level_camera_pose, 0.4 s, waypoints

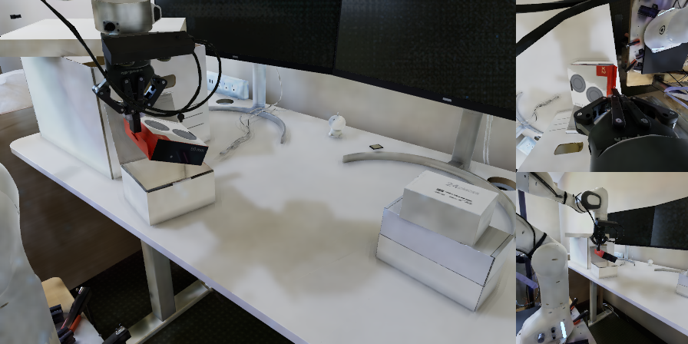R -225 279 699, -6 100 7, -81 -1 -59, 1. Camera 472, 0 48 88, 100 0 0
R444570425494600507419499441001

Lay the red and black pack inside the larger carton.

R441582428500600501420501440000
